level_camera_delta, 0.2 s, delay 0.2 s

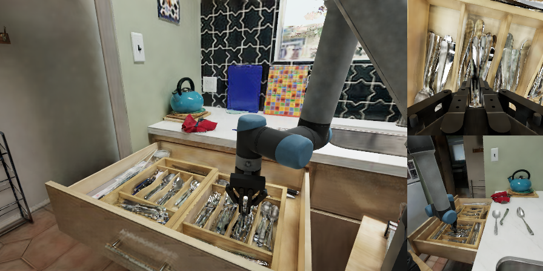R 128 429 517, 0 100 1, -97 0 22, 10. Camera 301, 0 33 94, 100 1 0

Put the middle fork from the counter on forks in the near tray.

R501502500500500500490
